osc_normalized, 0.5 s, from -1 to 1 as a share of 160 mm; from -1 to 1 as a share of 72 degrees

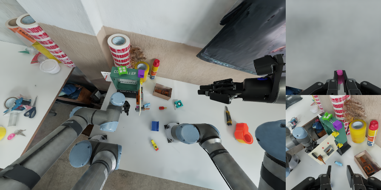R 183 -293 454, 41 58 -70, 61 -75 -26, 33. L 229 174 46, -1 31 -95, -100 -2 0, 13. Camera 69 6 762, 37 -13 -92, -15 -99 7

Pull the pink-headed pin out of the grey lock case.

[0.000, 0.000, 0.000, 0.000, 0.000, 0.000, 0.22, 0.000, -0.001, -0.130, 0.000, 0.000, 0.000, 1.00]
